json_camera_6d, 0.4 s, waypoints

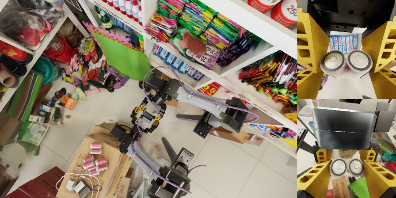R 2 73 799, -49 69 53, -83 -55 -4, 67. L 0 77 830, 52 -74 43, 83 56 -5, 92. Camera 962, 0 -9 -100
{"right": {"position": [0.002, 0.073, 0.799], "rotation": [-0.270, 0.462, -0.845, -0.832, -0.554, -0.037], "gripper": 0.067}, "left": {"position": [0.000, 0.077, 0.830], "rotation": [0.200, -0.379, -0.904, 0.827, 0.559, -0.051], "gripper": 0.092}}

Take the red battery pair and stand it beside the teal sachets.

{"right": {"position": [0.034, 0.038, 0.790], "rotation": [-0.312, 0.433, -0.846, -0.785, -0.619, -0.027], "gripper": 0.027}, "left": {"position": [-0.042, 0.127, 0.806], "rotation": [0.187, -0.455, -0.870, 0.886, 0.460, -0.050], "gripper": 0.093}}
